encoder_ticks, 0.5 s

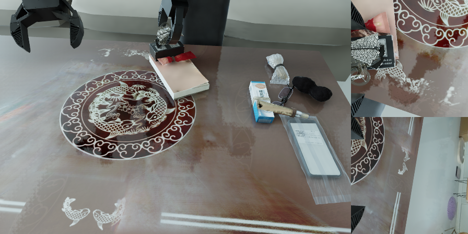R joints 9 -10 -17 -115 9 44 41, 472 -337 191, 78 23 -58, 28 -96 0, 94. L joints -47 10 -91 -95 94 62 46, 183 -124 82, -3 -28 -96, -91 -40 14, 93. Camera 893 -14 493, -66 -7 -75, -11 99 1
2154,1937,1855,739,2151,2552,2511,94,1510,2162,1015,968,3116,2750,2568,93

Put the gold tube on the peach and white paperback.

2154,1937,1855,739,2151,2552,2511,94,1478,2193,1069,890,3280,2793,2705,91
